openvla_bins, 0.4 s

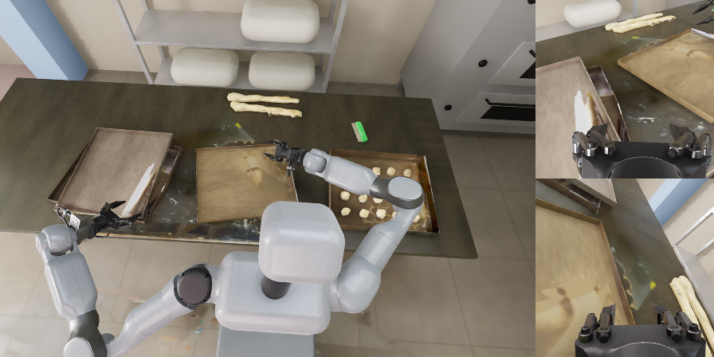R -8 -143 1358, -65 -24 72, 21 -97 -13, 50. L -535 116 1151, 43 -30 85, 83 51 -24, 89. Camera 1231, 1 -49 -87

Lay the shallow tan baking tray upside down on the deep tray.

98 116 145 137 128 112 125 128 128 128 128 128 128 255
